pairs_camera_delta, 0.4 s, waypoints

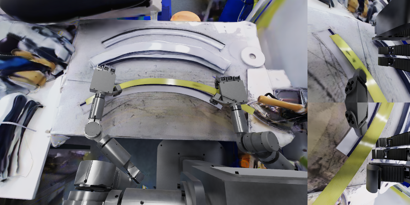R 336 -53 731, -1 15 99, -47 87 -14, 29, tips -60 -69 135, -67 -111 133, -37 -113 120, -6 -90 64. L -237 -100 752, -15 27 95, -35 -92 20, 49, tips -57 81 129, -65 138 125, -43 163 129, -11 105 32. Camera 747, -2 -33 -94

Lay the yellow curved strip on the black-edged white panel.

R: position x=-2 y=-6 z=-16 rotation rx=+4.9 ry=+0.9 rz=-0.6 grip=-4 thumb thumb_x=+0 thumb_y=+0 thumb_z=+0 index index_x=+0 index_y=+0 index_z=+0 middle middle_x=+0 middle_y=-1 middle_z=+0 ring ring_x=+0 ring_y=+0 ring_z=+0 | L: position x=-2 y=+3 z=+5 rotation rx=+0.1 ry=-0.2 rz=+0.1 grip=+3 thumb thumb_x=+0 thumb_y=+1 thumb_z=-1 index index_x=+0 index_y=+0 index_z=+0 middle middle_x=+0 middle_y=+0 middle_z=+0 ring ring_x=+0 ring_y=+0 ring_z=+0
